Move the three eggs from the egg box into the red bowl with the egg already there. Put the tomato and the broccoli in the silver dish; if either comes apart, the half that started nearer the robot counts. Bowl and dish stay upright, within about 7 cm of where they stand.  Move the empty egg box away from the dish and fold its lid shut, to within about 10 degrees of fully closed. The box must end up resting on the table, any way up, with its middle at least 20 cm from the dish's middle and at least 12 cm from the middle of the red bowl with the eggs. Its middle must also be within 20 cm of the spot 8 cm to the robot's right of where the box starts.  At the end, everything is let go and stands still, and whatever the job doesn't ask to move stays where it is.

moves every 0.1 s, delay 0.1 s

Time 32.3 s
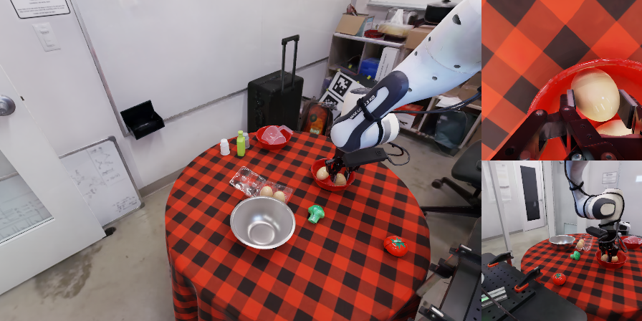C539 R584667422501600499401501484046e608519345

R496502507501500502510
R497502507501500502510
R498502505501500501506
R499501503
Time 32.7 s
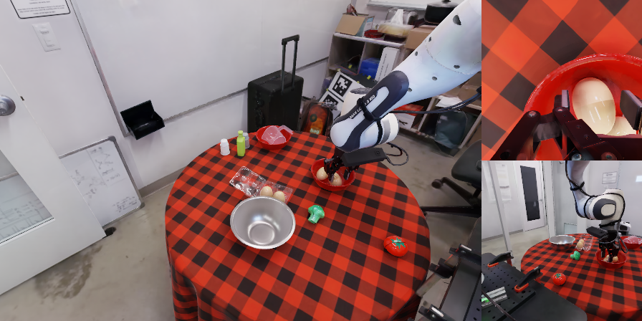C539 R583667424500600500401500485056e609520345

hold
hold
hold
hold
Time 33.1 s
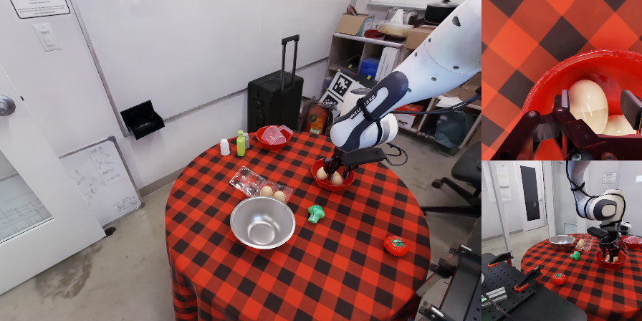C539 R583667424499600500401499484056e609520346

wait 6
R500489499
R499479499
R489462497499497501500
R480449493498493502500
R471450487496487503500
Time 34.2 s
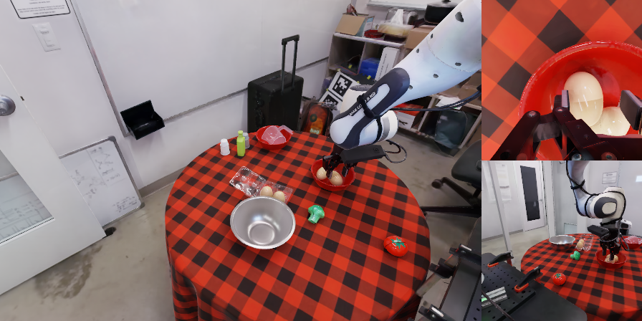C539 R580662426498600502402499482056e610518344

R466457483494482504500
R462470480493479505500
R460480481493477505500
R471488487494483504500
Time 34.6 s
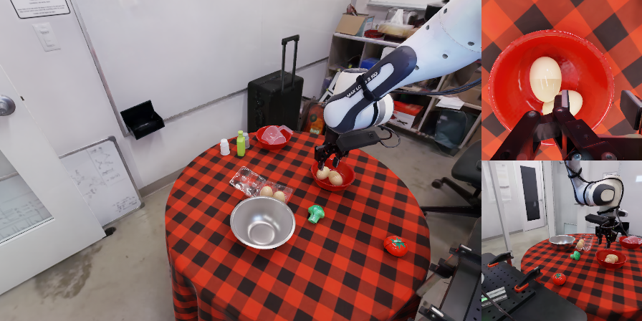C539 R569652423494600498406494467056e610513341

R470493489495484504500
R466496491495484504500
R464498491494484504500
R459500492494484504500
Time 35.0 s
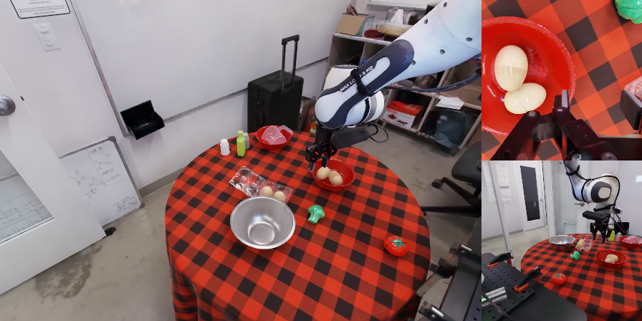C539 R559649419491599493413489452056e610513341

R457502493494483505500
R456504493495483505500
R455505493495482505500
R454505493494482505500
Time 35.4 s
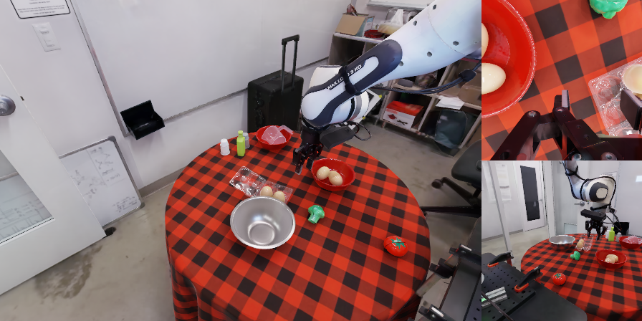C539 R544649416488598487424482437056e607517343

R459505495495484504500
R458506496495482505505
R458506496495480505505
R467506497495484504500
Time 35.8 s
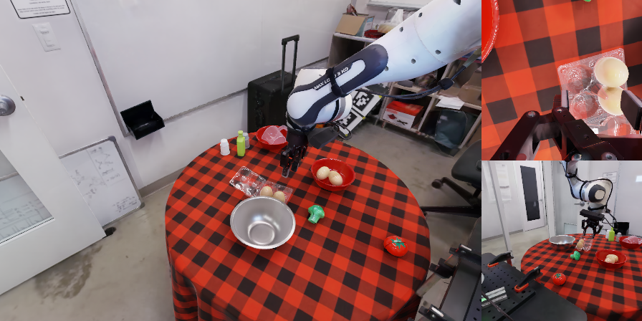C539 R534649413486597482435477427059e605523345

R470507498496486503500
R473507498496488503500
R475507498497489502500
R477506498497491502500
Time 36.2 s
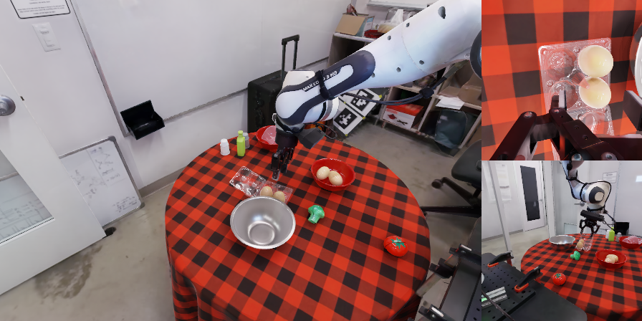C539 R524651412485596477448472419061e602530346

R481507498497493501500
R485508499497495501500
R488508499498496501500
R489508499498496501500
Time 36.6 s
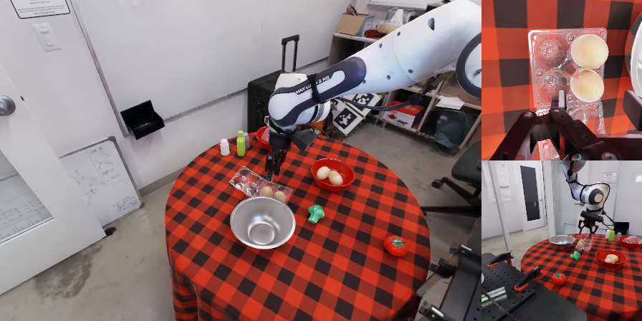C539 R520653412485596475451471418061e600534347

R490508498498496500500
R490507498498496500500
R492505498498497500500
R494503498498497500500
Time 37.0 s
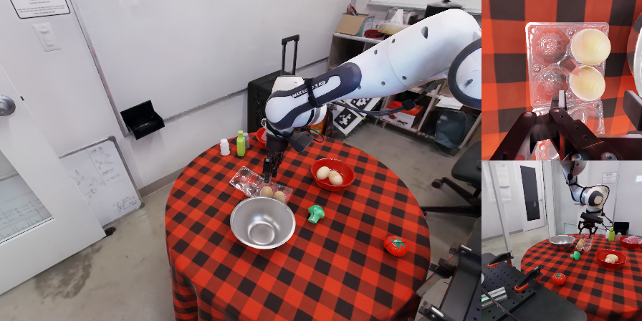C539 R518655411485595474453470417061e598538347

R496501498
R497500498
R497499498
R497500498
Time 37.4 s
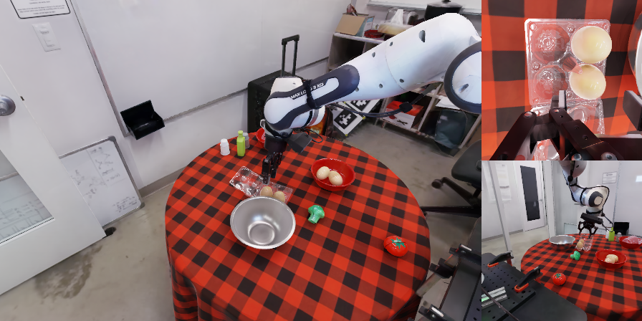C539 R517655411485595474454470416061e598540347

R497500498
R498501499
hold
hold
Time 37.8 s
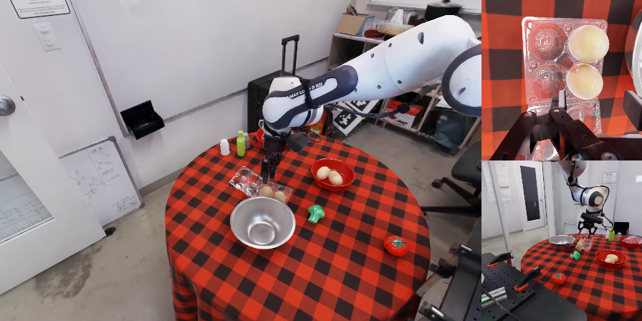C539 R517656411486595472455469416061e597541347

hold
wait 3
R496511498500502500500
R491524496
R490531495
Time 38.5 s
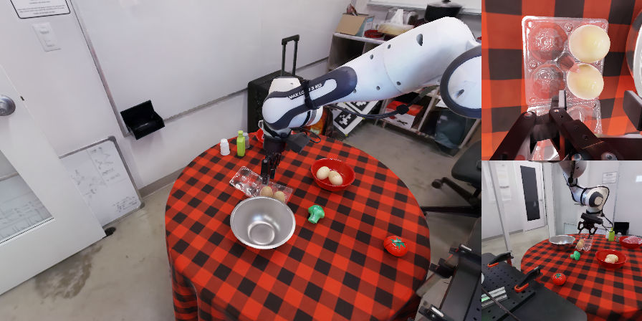C539 R516656411486595472456469416061e597542347

R489535494
R491529497502503501500
R494521499502503501500
R496511502502503501500
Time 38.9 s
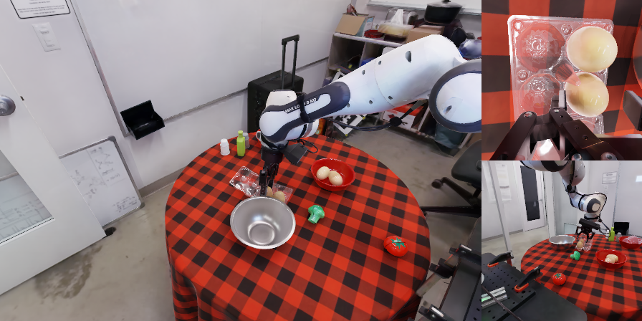C539 R515666407486595471456468416061e595547347

R497504504502503501500
R497501505502503501500
R497500504502503501500
R497501504502503500495
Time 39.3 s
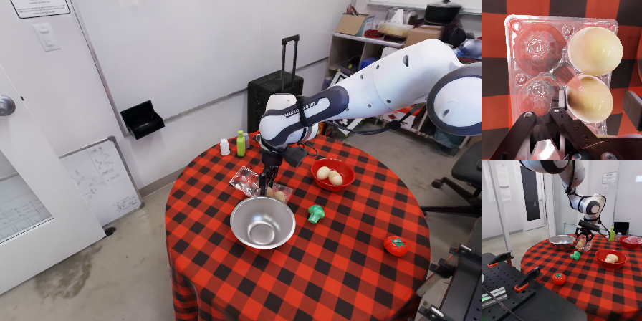C539 R515667407486595471456468416061e595548347

R497501503502503500495
R498501502502503500500
hold
hold
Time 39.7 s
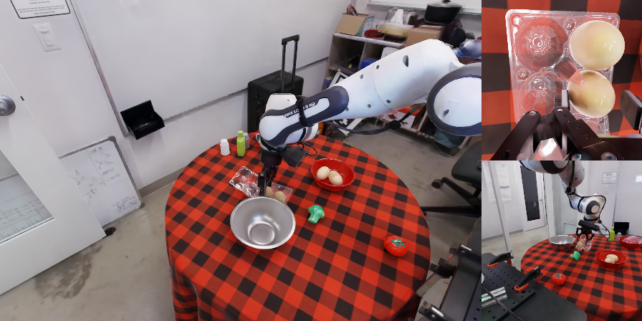C539 R513667408484595473454469417056e595548347

R502502498
R503501498
R503501498
R503501498
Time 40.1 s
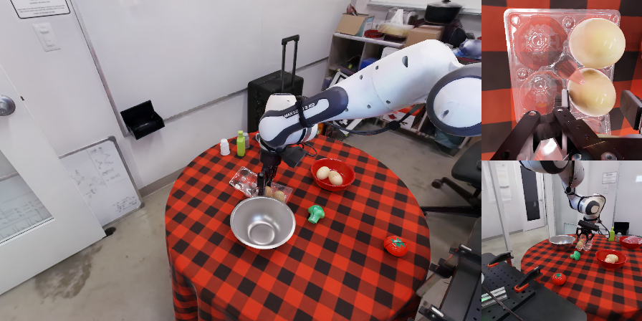C539 R513667409484595474454470417056e595548347

R503501498
R503501498499500500460
R503500497499500500460
R502500497499500500460
R501501494498499500460
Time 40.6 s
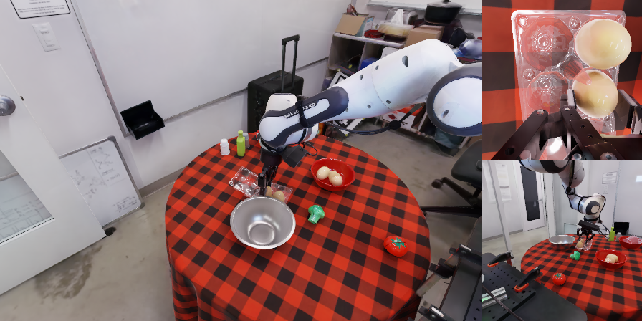C539 R514667409485595474453470417044e595548347

R500501495499499500460
R500501496499499500460
R500500496499499500460
R500500496
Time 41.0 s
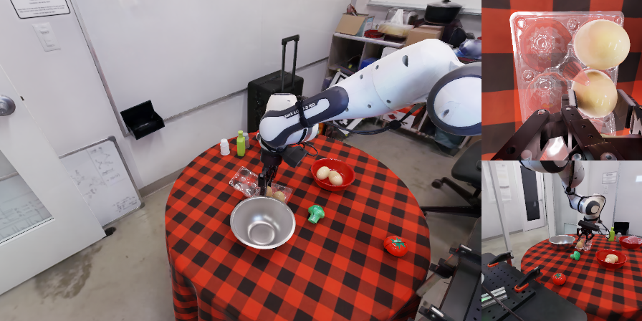C539 R514667409485595474453470417043e595548347

R500500496
R500501496
R500500496
R503495496
R505489496
R505478501
R505467507
R503450517
